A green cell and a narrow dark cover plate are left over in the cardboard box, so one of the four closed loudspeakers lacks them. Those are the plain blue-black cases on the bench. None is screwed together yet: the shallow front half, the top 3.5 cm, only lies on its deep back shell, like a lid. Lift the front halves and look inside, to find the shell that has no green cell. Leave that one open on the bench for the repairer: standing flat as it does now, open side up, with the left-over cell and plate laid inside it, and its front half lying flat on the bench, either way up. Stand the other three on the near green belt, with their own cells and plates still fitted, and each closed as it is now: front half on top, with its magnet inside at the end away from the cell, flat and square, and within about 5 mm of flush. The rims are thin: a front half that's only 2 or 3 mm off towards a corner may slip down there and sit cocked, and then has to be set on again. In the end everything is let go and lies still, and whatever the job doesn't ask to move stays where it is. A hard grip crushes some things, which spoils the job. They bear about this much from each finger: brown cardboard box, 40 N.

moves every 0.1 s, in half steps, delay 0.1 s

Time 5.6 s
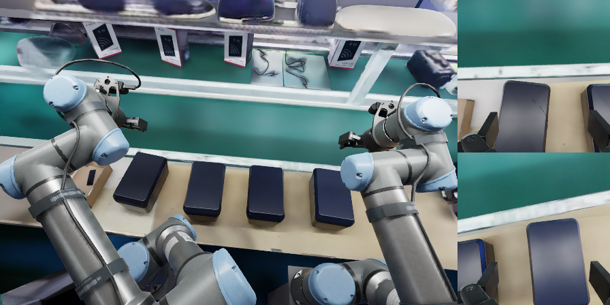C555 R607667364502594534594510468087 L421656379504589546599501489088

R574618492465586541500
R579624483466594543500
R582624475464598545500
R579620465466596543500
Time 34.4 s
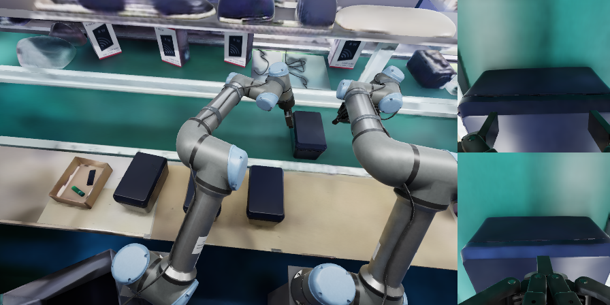C555 R631719443463593504489499401000 L580724449537593497508500600088

L498496500
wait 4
L498498498
L489492491
L476482482
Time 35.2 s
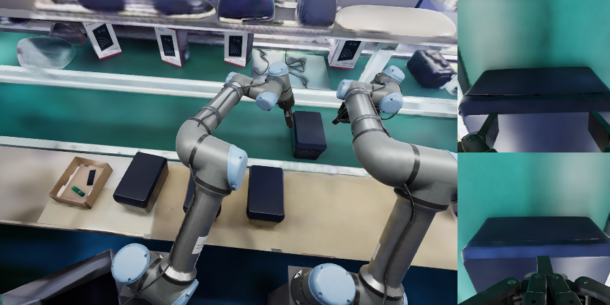C555 R631719443463593504489499401000 L580723448537593497508500600088

L461472469
L450464458
L439460443
L430458430
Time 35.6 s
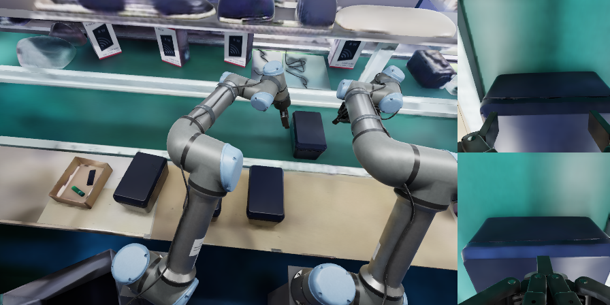C555 R631719443463593504489499401000 L572718442537593497508500600088

L421460416
L413462403500502500500
L406470390
L403478380
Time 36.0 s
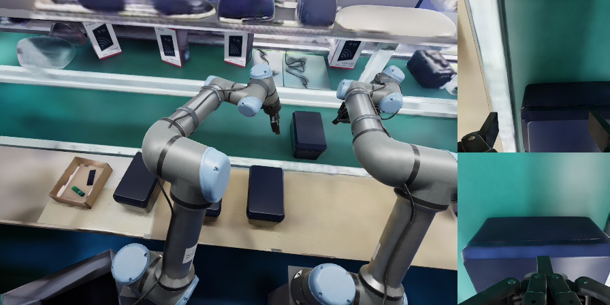C555 R631719443463593504489499401000 L558711427537593497509500600088

L403488370
L406496364
L408506361500502500500
L412516361
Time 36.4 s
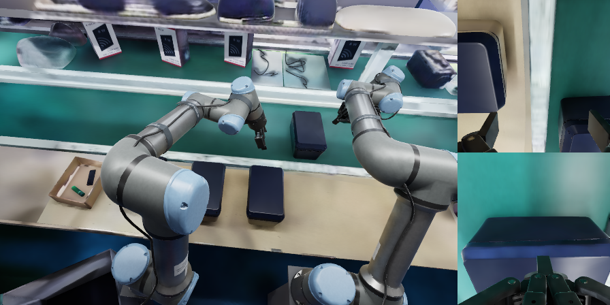C555 R631719443463593504489499401000 L540709403537593496509500600088

L418524366
L427530372
L436534385
L445534398
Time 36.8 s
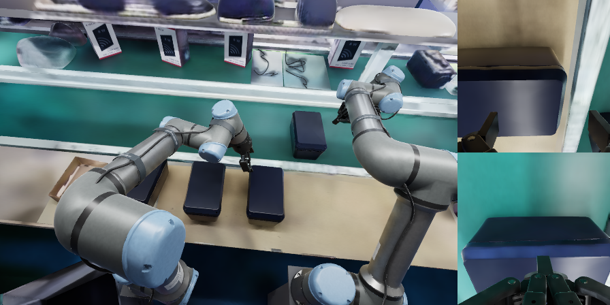C555 R631719443463593504489499401000 L526713379537593496510500599088

L457530415500502500500
L468524436
L481516462
L491508485
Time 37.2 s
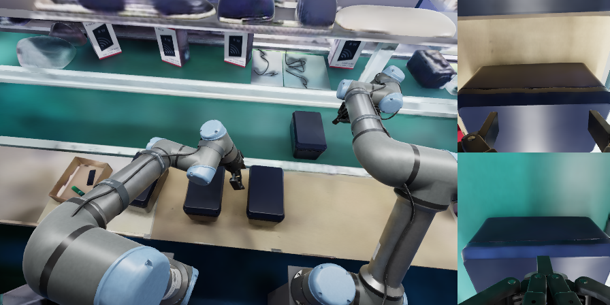C555 R631719443463593504489499401000 L518718364537593496511500599088

L498502496
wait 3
R494496497
R475486486
R443472471
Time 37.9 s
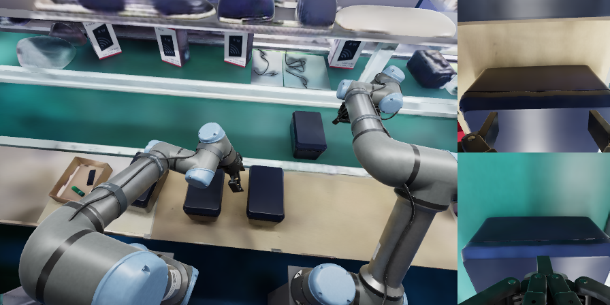C555 R631719443463593504489499401000 L517719363537593496511500599088

R412460451
R390454431
R374452408
R364454387
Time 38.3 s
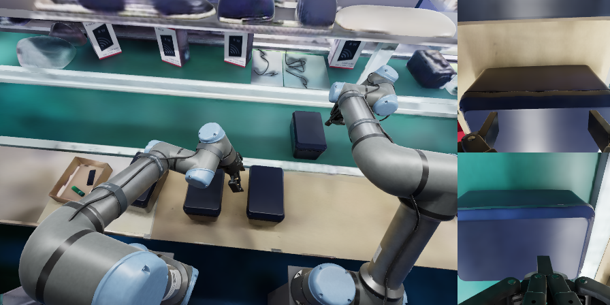C555 R615712433463593504489499401000 L517719363537593496511500599088

R362460365
R367472349
R376486338
R389502331
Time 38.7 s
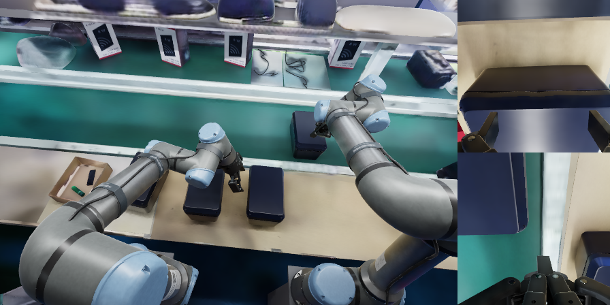C555 R591705408463593504489499401000 L517719363537593496511500599088

R405516329
R424528336
R439536351
R455540367
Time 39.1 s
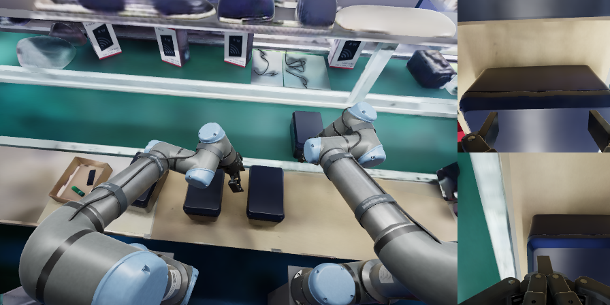C555 R574708378463593504489499401000 L517719363537593496511500599088

R467540390
R479532417
R488522451
R494510478
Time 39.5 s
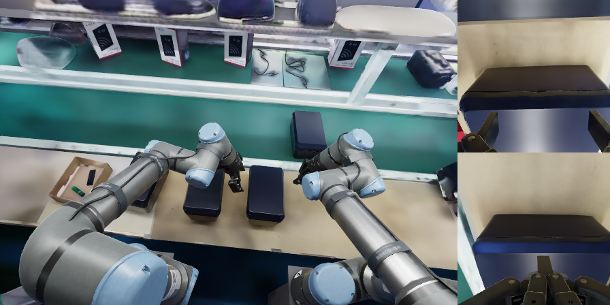C555 R569715359463593504489500401000 L517719363537593496511500599088

R498502496
hold
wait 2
R498512500 L502512500
R496522500 L504524500
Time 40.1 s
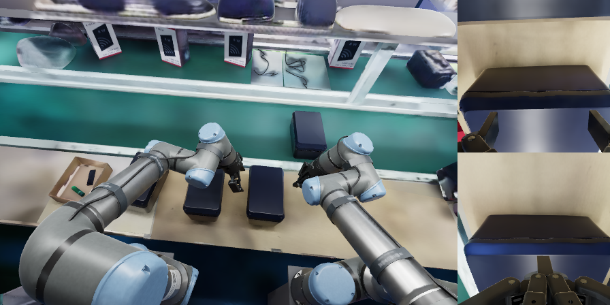C555 R568716357463593504489500401000 L517719363537593496511500599088

R496532498 L506532497
R496532498 L506532497
R496532498 L506532497
R496532498500502500500 L506534499
